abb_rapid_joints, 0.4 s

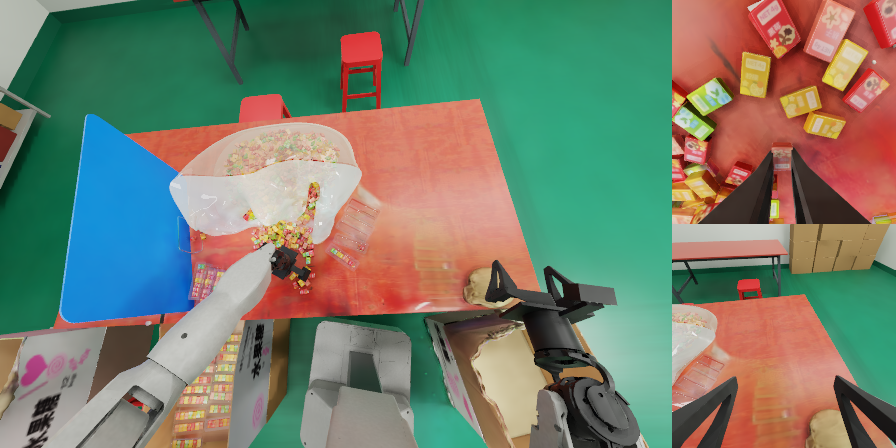R joints 32 -3 -3 126 -4 -27 -1, 436 -251 386, 92 -2 -40, -2 -100 0, 89. L joints 7 33 -37 -66 -55 -3 56, 421 324 13, 0 0 -100, -94 35 0, 15. Torso joints -88. Base. Head 15 60. Camera 353 67 840, 29 11 -95, 13 -99 -8
T_ROB_R: MoveAbsJ [31.9,-3.4,-2.9,125.6,-4.4,-27.1,-0.5], vmax, fine, tool0;
T_ROB_R: g_MoveTo 89.2;
T_ROB_L: MoveAbsJ [6.6,33.2,-36.9,-65.9,-55.5,-2.9,56.0], vmax, fine, tool0;
T_ROB_L: g_MoveTo 15.2;
Set_torso [-87.5];
Set_base [0.0,0.0,0.0];
Set_head [15.0,60.1];

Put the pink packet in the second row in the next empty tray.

T_ROB_L: MoveAbsJ [6.4,34.3,-36.3,-70.2,-55.3,-0.6,59.4], vmax, fine, tool0;
T_ROB_L: g_MoveTo 12.4;
